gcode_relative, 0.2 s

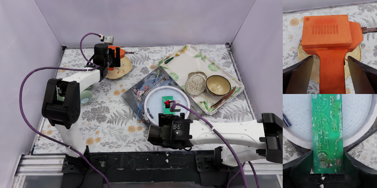R 147 -92 107, 73 -8 -68, -3 -100 8, 55. L 531 202 138, 90 -9 -43, -11 -99 -1, 66. Camera -127 25 847, 51 2 -86, 0 -100 -2

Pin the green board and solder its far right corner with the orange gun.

T1 G91 G1 X0.0 Y0.0 Z0.0 A0.0 B0.0 C0.0 S40.0
T2 G91 G1 X0.3 Y-0.8 Z-1.4 A-0.1 B0.3 C0.0 S25.1
